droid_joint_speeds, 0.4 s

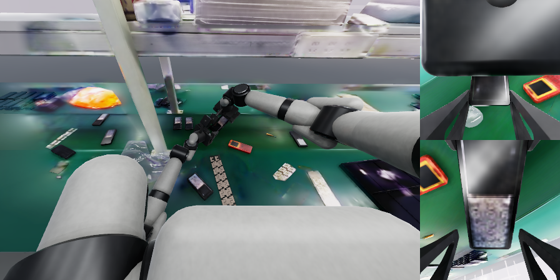R joints -56 14 -56 -72 -52 2 -74, 649 -31 134, 36 -12 -92, 68 72 17, 80. L joints 9 19 -12 -116 -4 16 -30, 587 41 98, 73 -64 -24, -68 -71 -18, 52. Torso joints 600. Base. Camera 65 59 566, 69 0 -72, 0 -100 1

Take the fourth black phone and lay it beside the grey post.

[-0.15, 0.08, 0.18, 0.13, 0.09, -0.26, -0.05, 0.09, 0.00, 0.00, 0.00, 0.00, 0.00, 0.00, 0.00, 0.63, 0.000, 0.000, 0.000, 0.000]
